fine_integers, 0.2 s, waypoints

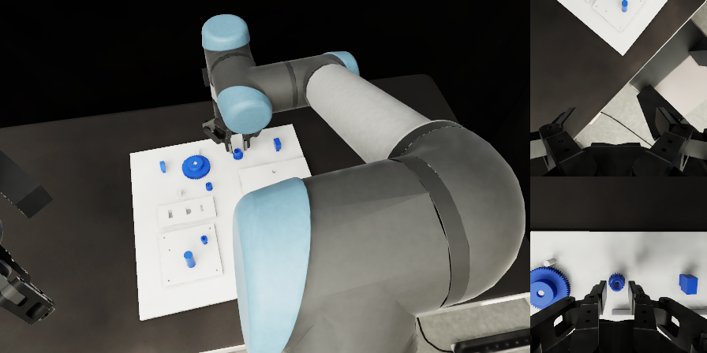R 721 0 52, 2 0 -100, 13 -99 1, 26. L 334 248 309, 3 1 -100, -68 -73 -2, 85. Camera 144 -13 756, 57 -4 -82, -9 -100 -1
72061,37,5222,31296,2080,268,2573,33374,24785,30930,-29033,11505,-318,8493

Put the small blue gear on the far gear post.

72165,140,3921,31293,2089,132,2594,33371,24786,30924,-29033,11505,-316,8492
